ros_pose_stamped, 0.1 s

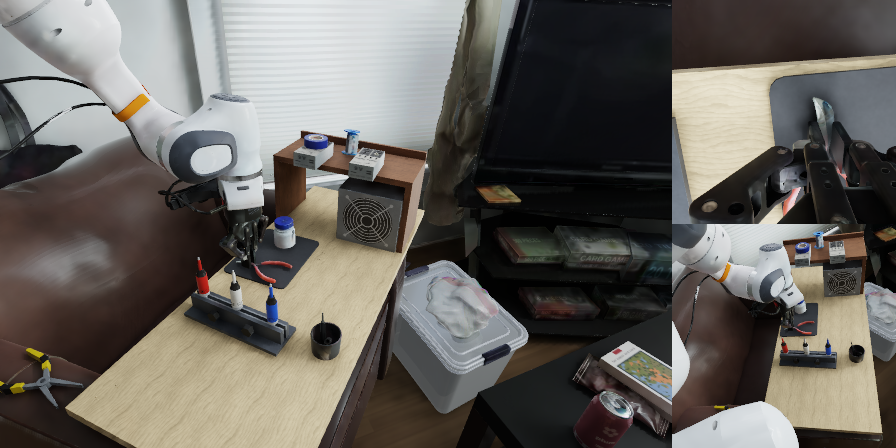R 603 4 242, 0 0 -100, 99 -10 0, 14. Camera 45 -392 744, 81 29 -52, 36 -93 4
pose: {position: {x: 0.6032, y: 0.0037, z: 0.2417}, orientation: {x: 0.742, y: 0.670, z: 0.000, w: 0.002}}
gripper: {position: 0.0137}

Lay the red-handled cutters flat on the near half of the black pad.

pose: {position: {x: 0.6035, y: 0.0039, z: 0.2417}, orientation: {x: 0.741, y: 0.671, z: 0.000, w: 0.002}}
gripper: {position: 0.0035}
